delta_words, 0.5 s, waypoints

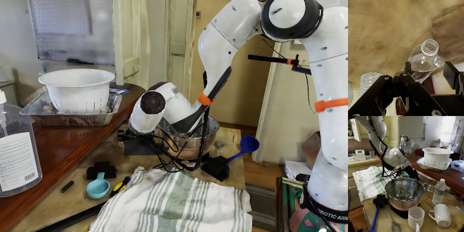R -146 467 806, -28 74 61, -95 -11 -30, 46. Camera 539, 2 39 92, 100 -5 0

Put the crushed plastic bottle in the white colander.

R left 20 down 37 away 15 tipleft 1 close 1
